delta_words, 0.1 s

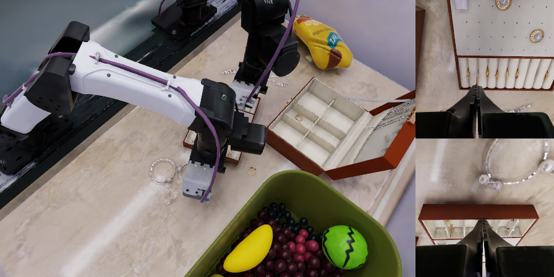R 21 609 273, -5 100 2, -97 -5 24, 0. L 123 581 421, -6 96 -26, -94 4 34, 1. Camera 645, 2 89 45, 100 -2 0

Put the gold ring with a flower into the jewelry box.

R left 3 down 11 near 2 tipnear 1 tipleft 1 L right 2 up 5 tipnear 1 ccw 1 close 1
